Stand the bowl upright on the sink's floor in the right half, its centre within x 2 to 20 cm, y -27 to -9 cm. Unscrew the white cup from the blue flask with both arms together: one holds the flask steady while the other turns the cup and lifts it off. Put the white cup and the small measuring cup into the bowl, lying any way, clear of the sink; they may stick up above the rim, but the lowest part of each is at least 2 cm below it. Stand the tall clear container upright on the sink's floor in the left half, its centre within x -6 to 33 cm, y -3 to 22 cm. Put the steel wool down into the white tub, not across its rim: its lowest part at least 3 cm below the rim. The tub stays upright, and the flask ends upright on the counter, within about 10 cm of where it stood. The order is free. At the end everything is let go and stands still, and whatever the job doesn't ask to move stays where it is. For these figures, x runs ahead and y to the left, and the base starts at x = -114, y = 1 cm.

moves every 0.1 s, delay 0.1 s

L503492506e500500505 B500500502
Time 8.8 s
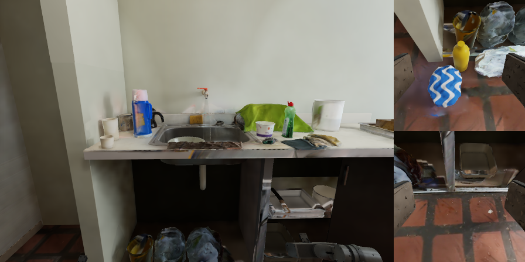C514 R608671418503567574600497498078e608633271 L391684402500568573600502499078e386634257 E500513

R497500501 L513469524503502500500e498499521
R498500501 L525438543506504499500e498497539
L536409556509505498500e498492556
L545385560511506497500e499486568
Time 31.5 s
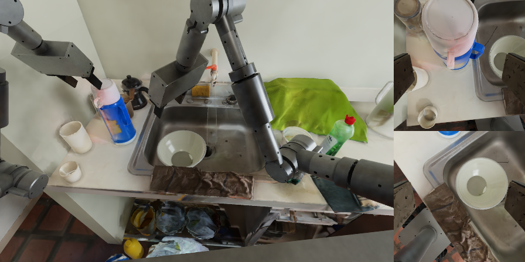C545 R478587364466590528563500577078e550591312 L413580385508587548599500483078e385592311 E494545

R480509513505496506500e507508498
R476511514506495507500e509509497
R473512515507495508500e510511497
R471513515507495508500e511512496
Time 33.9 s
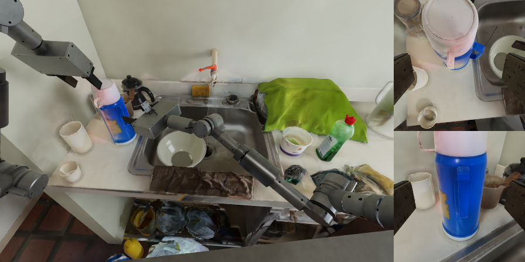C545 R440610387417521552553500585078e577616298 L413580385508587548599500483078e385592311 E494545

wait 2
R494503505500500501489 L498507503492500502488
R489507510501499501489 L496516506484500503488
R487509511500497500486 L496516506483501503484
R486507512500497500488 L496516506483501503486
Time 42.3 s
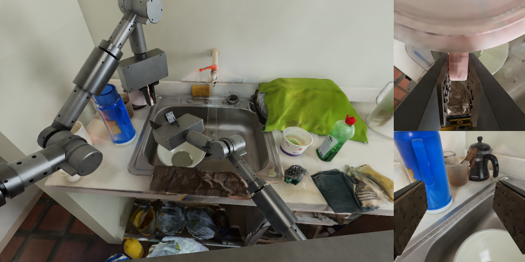C545 R465618383434526571574508566056e572623263 L460603389499600504576498565011e426576319 E494545

R525505498498507498506e504500484 L507519496500507501490
R535506497497511498506e505500477 L511526496501511501490
R540506496497512497500 L512531496501512500490
R526506498498507498500 L507520497500508500490
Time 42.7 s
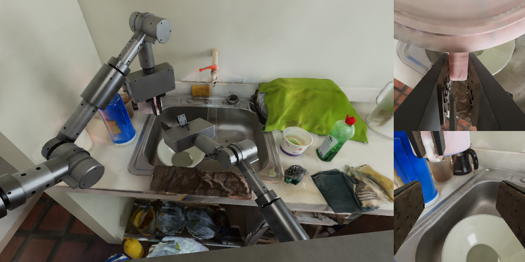C545 R477618381445529578583510555062e572623252 L464613387499600505584498554011e426581315 E494545

R526507498497507498500e503499486 L507519496500508500490
R520507499497505498500e509502497 L506513498501506500490e499506496
R525506499498506497500 L505518498500506501490
R521506500498505497500e504499492 L505513498500505500490e500505496
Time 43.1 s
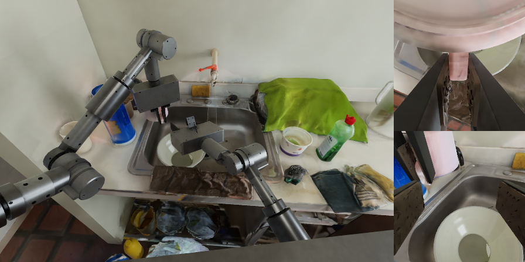C545 R486618379452532582588512546062e573622246 L467621386499600505590498544011e426586312 E494545

R525507498497507498500e506499491 L507515498501507500490
R522505499498506498500 L505515498500507500490
R527507498498507497507 L506520497500507501490
R537507496497510497507e503497484 L511527496501511501490
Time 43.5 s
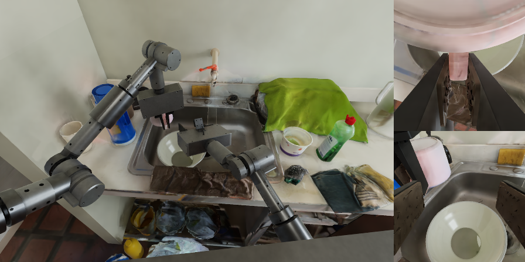C545 R493619377460534585592513538065e574622241 L470628385500600506593498536011e426589310 E494545

R540508495495511498500e506498487 L511530495500512500490
R527507499497507497500 L507520497500507500490
R527507498497507497500 L506520497500507500490
R537507495496510497500e507499492 L509528496501511500490
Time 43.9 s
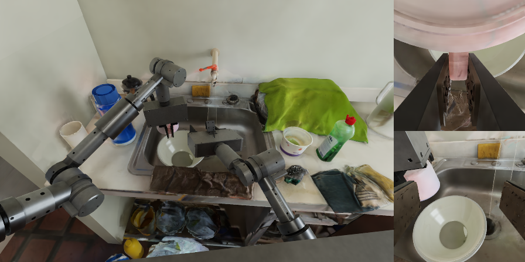C545 R505619375471537588596514525069e575621236 L474639383500600506597498523011e426593307 E494545

R541508494495512497500e511501495 L510531496501512501490
R528506498497507496500 L506520497500507501490
R527505497497507497506 L504520498500506500490
R537507495496510498506e509501498 L505530498500510500490
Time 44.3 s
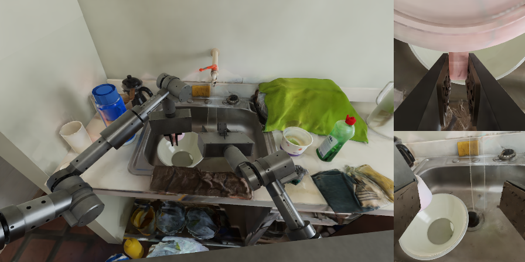C545 R517619372483540590598515512071e578621233 L477650382501600507600499509011e427595304 E494545

R540508494495511498500e514504503 L506533498500510501490e493504498
R527506498497507496500 L504520498500506501490e493501501
R523505498497506497500 L500520500501506500490
R528506496496507498500e512504508 L501529500501508500490
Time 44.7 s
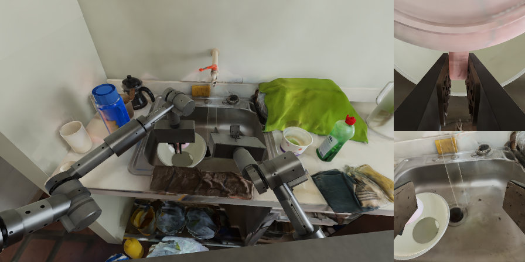C545 R528620369496544590599515497075e581621233 L481662382502600509600498495011e426597303 E494545

R530507495495508497500e517507513 L501533498500508501490
R525505497496506496500 L502533499500507500490
R520505498497505498500 L502534500500506500490
R515505499498503498500e511504510 L501521500500504500490
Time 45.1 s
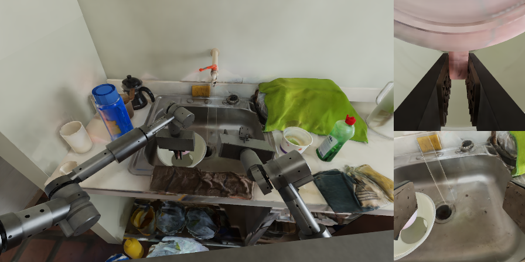C545 R536621367504547588598514488075e585623235 L480675382502600508599500487011e425598302 E494545

R509506500498501497500e515506516 L500516500e497497503
R506504502498500497500 L500521500e498496503
R505504501498500498500 L499519501
R506505501498500498500e507502508 L500516501
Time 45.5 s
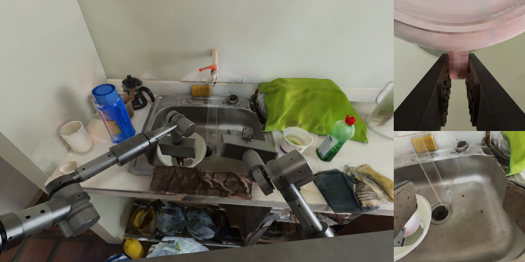C545 R539621367506547588598514486075e589624238 L481686381502600508599499485011e426598302 E494545

R506505501498500498500e509503511 L501511500
R503502501 L500506500
R502501500 L500502500501501500520
L500499501501501500520
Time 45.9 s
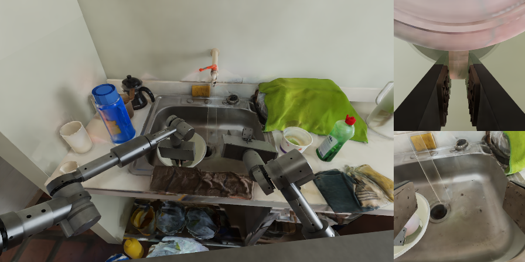C545 R539622366506548587598513486075e590625240 L480689381502600508599499485016e427597302 E494545

L500500500500501500508
hold
hold
hold
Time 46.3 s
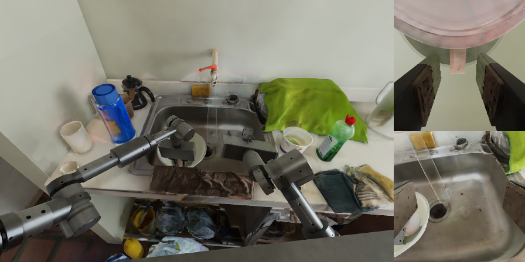C545 R539622366506549587598512486075e591625240 L481689381502600509599499484030e426598302 E494545

L500485499
L499470497
Re506502509 L499466496
Re507502510 L498466495500500500507e486500504
L498467494500500500507e486499505
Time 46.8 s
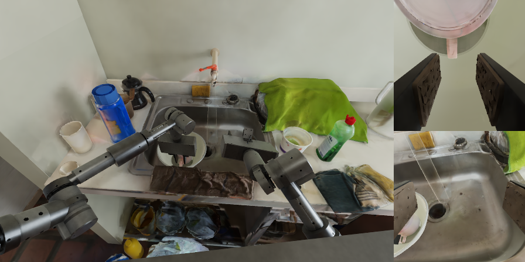C545 R540622367507549587598512486075e592625242 L482677379503600509599499483032e424599301 E494545

L496467494
L496467492
L496468491
L497472492
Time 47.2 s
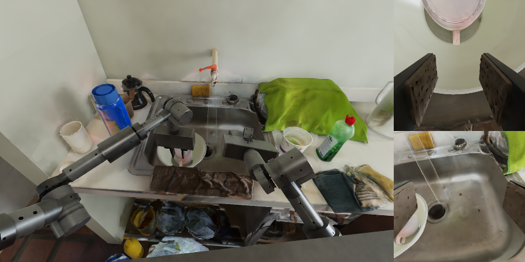C545 R540622367507549587598512486075e592625242 L480662376502600509599500483036e419600302 E494545

Re505501508 L498482495
Re505501508 L498486496500500500507
L498485495500500500507
L498486496
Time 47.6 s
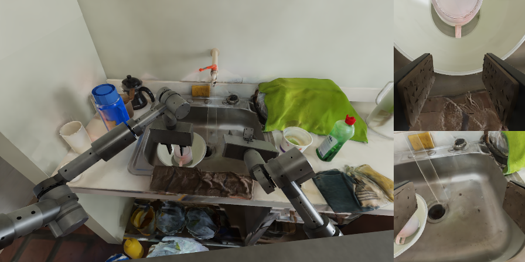C545 R540622367507549587598512486075e594626244 L479654374502600509599500483042e417600302 E494545

L499488496e494496505
L499491497e494496505
L498493499
L499494499
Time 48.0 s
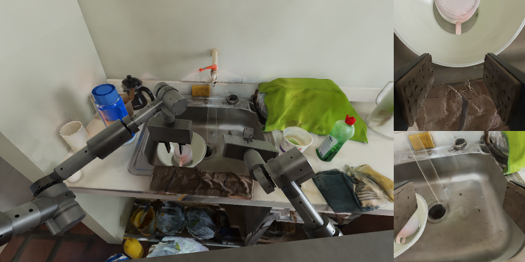C545 R540622367507549587598512486075e594626244 L478650372502600508599499483043e415599303 E494545

L500495498
L500495498
L500495498
L499495499
